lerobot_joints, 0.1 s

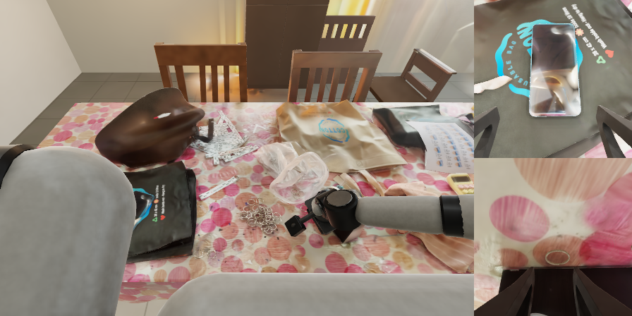R joints -38 45 -80 -104 -47 47 -65, 408 -197 29, 10 -30 -95, 94 33 0, 35. L joints -15 99 -63 -104 66 -23 -10, 355 426 112, 68 -22 -69, -30 -95 1, 88. Torso joints 698. Base. Camera 64 61 658, 70 0 -71, 1 -100 0
{"right_j1.pos": -37.6, "right_j2.pos": 45.2, "right_j3.pos": -80.5, "right_j4.pos": -104.2, "right_j5.pos": -47.3, "right_j6.pos": 47.2, "right_j7.pos": -65.0, "right_grip.pos": 38, "left_j1.pos": -14.5, "left_j2.pos": 99.5, "left_j3.pos": -63.3, "left_j4.pos": -104.2, "left_j5.pos": 65.9, "left_j6.pos": -22.9, "left_j7.pos": -9.7, "left_grip.pos": 98, "t1.pos": 697.7, "forward.pos": 0.0, "left.pos": 0.0, "turn_left.pos": 0.0}

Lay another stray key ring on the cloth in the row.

{"right_j1.pos": -37.1, "right_j2.pos": 44.9, "right_j3.pos": -80.2, "right_j4.pos": -103.4, "right_j5.pos": -47.3, "right_j6.pos": 46.8, "right_j7.pos": -64.5, "right_grip.pos": 38, "left_j1.pos": -14.5, "left_j2.pos": 99.5, "left_j3.pos": -63.3, "left_j4.pos": -104.2, "left_j5.pos": 65.9, "left_j6.pos": -22.9, "left_j7.pos": -9.7, "left_grip.pos": 100, "t1.pos": 697.7, "forward.pos": 0.0, "left.pos": 0.0, "turn_left.pos": 0.0}
